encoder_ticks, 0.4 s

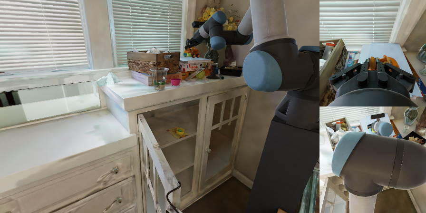R joints -222 -62 107 -188 -66 -17, 691 -311 591, 81 -19 -55, -23 -97 0, 17. Camera -3 688 637, 64 -67 -38, -72 -70 0
-482,1347,3260,-93,1300,1854,17

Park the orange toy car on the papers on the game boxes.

-482,1357,3263,-106,1300,1855,3
